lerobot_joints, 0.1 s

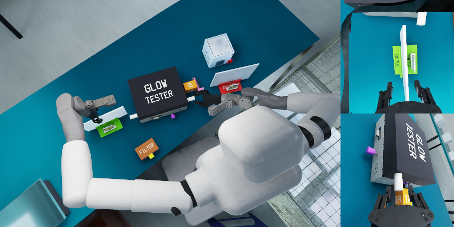R joints 15 58 -63 -106 -11 1 0, 370 -68 124, 55 70 -45, 70 -9 71, 38. L joints -100 62 120 -71 -23 4 -65, 476 415 197, 10 -16 -98, -100 -1 -10, 49. Camera 64 237 1263, 24 -12 -96, -43 -90 1
{"right_j1.pos": 15.4, "right_j2.pos": 57.5, "right_j3.pos": -63.5, "right_j4.pos": -106.3, "right_j5.pos": -10.8, "right_j6.pos": 0.7, "right_j7.pos": 0.3, "right_grip.pos": 53, "left_j1.pos": -99.8, "left_j2.pos": 61.6, "left_j3.pos": 120.3, "left_j4.pos": -71.2, "left_j5.pos": -22.6, "left_j6.pos": 3.6, "left_j7.pos": -65.1, "left_grip.pos": 68}

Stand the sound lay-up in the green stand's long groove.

{"right_j1.pos": 15.2, "right_j2.pos": 57.9, "right_j3.pos": -63.4, "right_j4.pos": -106.5, "right_j5.pos": -10.7, "right_j6.pos": 0.4, "right_j7.pos": 0.2, "right_grip.pos": 55, "left_j1.pos": -100.7, "left_j2.pos": 62.5, "left_j3.pos": 120.0, "left_j4.pos": -72.4, "left_j5.pos": -22.4, "left_j6.pos": 3.9, "left_j7.pos": -65.2, "left_grip.pos": 69}
